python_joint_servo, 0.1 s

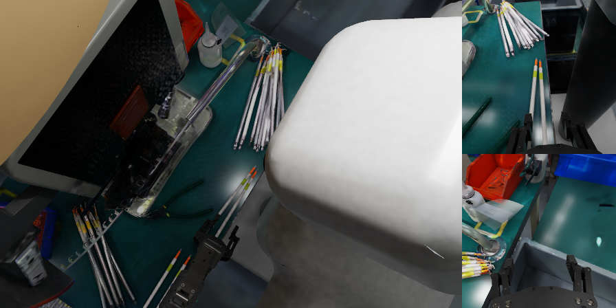R joints -53 23 57 -118 23 22 59, 267 -433 159, 77 31 -56, 39 -92 3, 72. L joints 48 29 -15 -121 0 -10 -80, 130 133 43, 2 -87 -50, -100 -2 0, 41. Camera 126 115 871, 10 -15 -98, -84 -54 0
right.servo_j([-0.928, 0.401, 1.000, -2.058, 0.407, 0.390, 1.022])
right.gripper.move(0.072)
left.servo_j([0.842, 0.507, -0.253, -2.112, -0.008, -0.171, -1.389])
left.gripper.move(0.041)

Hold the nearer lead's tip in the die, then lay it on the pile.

left.servo_j([0.856, 0.593, -0.212, -2.099, -0.041, -0.180, -1.300])
left.gripper.move(0.017)
